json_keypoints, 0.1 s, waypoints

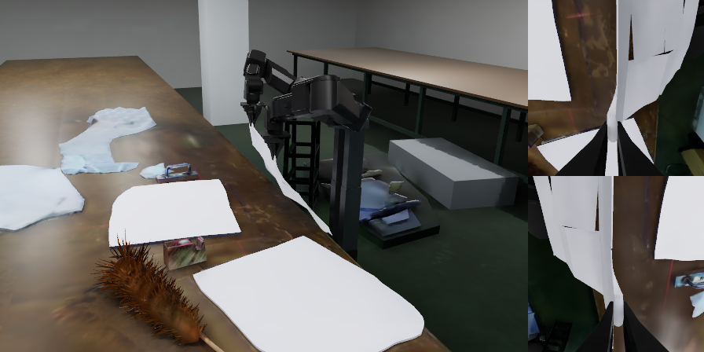R 360 -226 281, 5 -1 -100, 100 -8 5, 9. L 397 158 248, 3 0 -100, -99 11 -3, 8. Base. Camera 983 1736 787, -31 -89 -34, -95 33 0
{"right": {"points": [353.9, -225.2, 401.2, 345.9, -224.9, 280.6, 374.5, -227.3, 282.2]}, "left": {"points": [393.4, 158.6, 368.4, 383.1, 159.7, 248.0, 411.4, 156.5, 248.9]}, "base": [0.0, 0.0, 0.000]}

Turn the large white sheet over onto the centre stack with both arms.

{"right": {"points": [355.5, -225.6, 377.0, 349.2, -225.3, 256.6, 373.5, -227.6, 257.8]}, "left": {"points": [392.5, 159.8, 344.5, 383.9, 160.1, 224.2, 407.6, 157.6, 224.8]}, "base": [-0.9, 1.1, 0.001]}
